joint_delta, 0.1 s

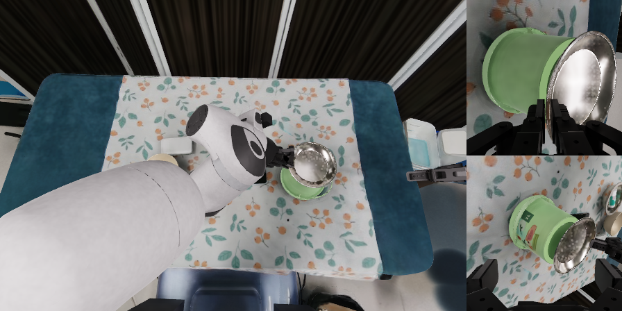R joints 4 11 -46 -120 43 94 61, 442 -433 253, 11 70 -70, -28 70 66, 85. L joints -20 18 -13 -123 -69 147 -22, 492 -147 166, 2 -68 -74, 4 -74 68, 6. Camera 251 -2 828, 36 1 -93, 4 -100 1

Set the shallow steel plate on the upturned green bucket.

R500500500500500500500501 L495498497506501505497494
